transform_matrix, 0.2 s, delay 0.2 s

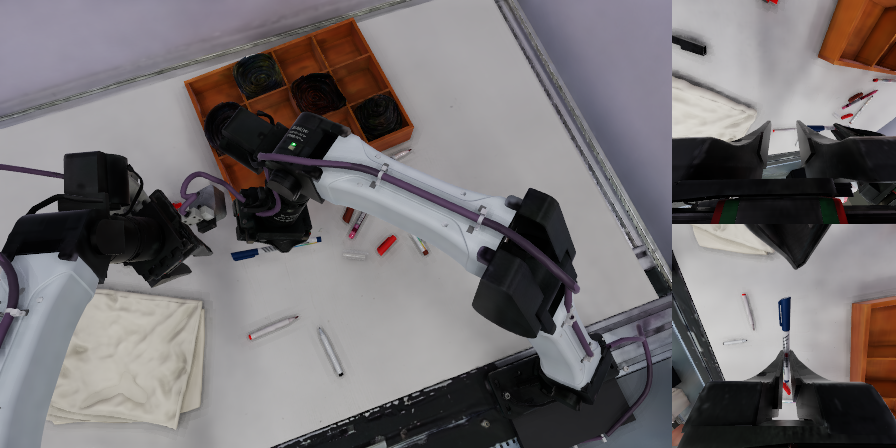R 329 34 98, -15 49 -86, 97 -10 -23, 9. L 352 167 103, 18 -21 -96, 28 -93 26, 39. Camera 152 4 755, 26 -9 -96, -34 -94 0
right matrix: 0.197 0.968 -0.154 0.329 0.864 -0.097 0.495 0.034 0.464 -0.230 -0.855 0.098; gripper: 0.009
left matrix: 0.942 0.280 0.184 0.352 0.316 -0.925 -0.209 0.167 0.111 0.255 -0.960 0.103; gripper: 0.039

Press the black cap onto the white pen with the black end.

right matrix: -0.009 1.000 -0.010 0.360 0.914 0.012 0.406 0.042 0.406 -0.006 -0.914 0.047; gripper: 0.000
left matrix: 0.745 0.658 0.109 0.363 0.666 -0.742 -0.076 0.224 0.031 0.130 -0.991 0.081
